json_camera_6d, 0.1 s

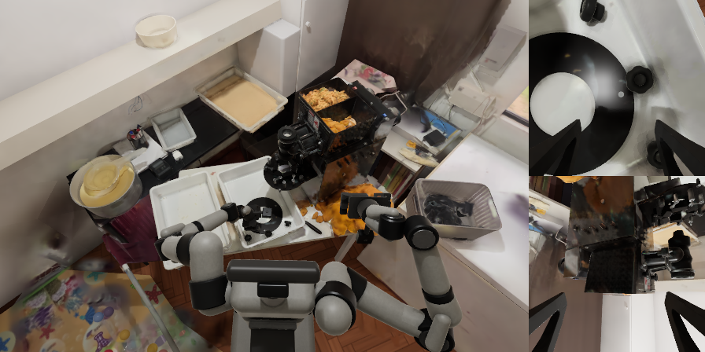R 288 61 862, 7 -30 95, -100 -1 7, 89. L -27 222 1339, 44 51 74, -7 84 -54, 67. Camera 1324, -2 -54 -84
{"right": {"position": [0.288, 0.061, 0.862], "rotation": [0.008, 0.953, 0.303, -0.998, -0.012, 0.065], "gripper": 0.089}, "left": {"position": [-0.027, 0.222, 1.339], "rotation": [0.896, -0.183, -0.403, -0.069, 0.841, -0.536], "gripper": 0.067}}

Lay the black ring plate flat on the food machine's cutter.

{"right": {"position": [0.288, 0.061, 0.862], "rotation": [0.008, 0.953, 0.303, -0.998, -0.012, 0.065], "gripper": 0.089}, "left": {"position": [-0.022, 0.225, 1.344], "rotation": [0.895, -0.180, -0.408, -0.078, 0.839, -0.539], "gripper": 0.068}}
